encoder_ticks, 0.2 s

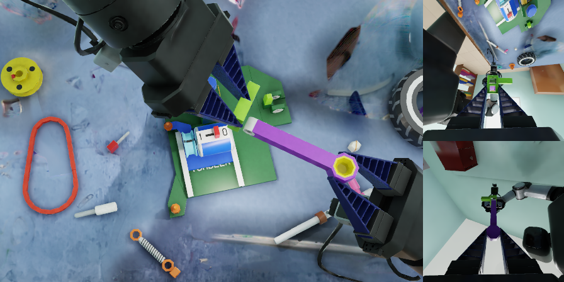R joints 111 -133 -56 -120 125 92 -95, 270 -160 322, 43 78 45, -89 46 4, 30. L joints -106 49 -62 -74 137 88 -37, 330 -46 348, -32 -53 -79, 91 -41 -9, 25. Camera 155 -2 858, 27 -3 -96, -1 -100 3
3315,529,1412,684,3473,3095,962,30,840,2610,1346,1210,3610,3053,1632,25

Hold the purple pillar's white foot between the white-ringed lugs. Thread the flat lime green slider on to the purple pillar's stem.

3315,529,1412,684,3473,3096,962,0,836,2603,1345,1204,3609,3044,1624,0
